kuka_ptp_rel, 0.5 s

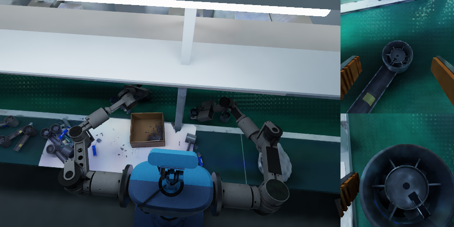R joints -10 82 -34 -54 -55 115, 572 -118 46, 19 68 -71, 97 -26 1, 67. L joints 2 69 -62 -64 49 -36, 676 247 135, 69 -18 -70, -26 -97 -1, 67. Camera -178 -2 1203, 54 4 -84, 9 -100 1

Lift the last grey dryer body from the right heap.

R: PTP_REL {A1 2.63, A2 -9.09, A3 -11.56, A4 -1.05, A5 -0.69, A6 4.01}
R: GRIP(67.7)
L: GRIP(68.0)
